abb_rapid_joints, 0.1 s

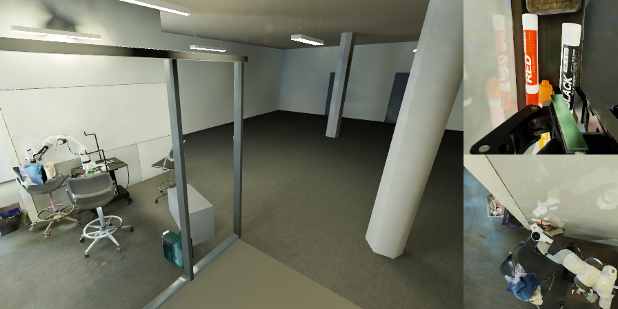R joints -5 34 -18 -97 -6 133 -18, 631 -281 156, -3 -25 -97, -5 97 -25, 15. Camera 822 4220 1611, -68 -65 -35, -69 72 0
MoveAbsJ [-4.7,33.6,-17.8,-97.1,-5.9,133.3,-18.2], vmax, fine, tool0;
g_MoveTo 14.6;

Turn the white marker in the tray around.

MoveAbsJ [-5.4,33.2,-17.2,-98.7,-6.2,137.3,-20.0], vmax, fine, tool0;
g_MoveTo 0.0;
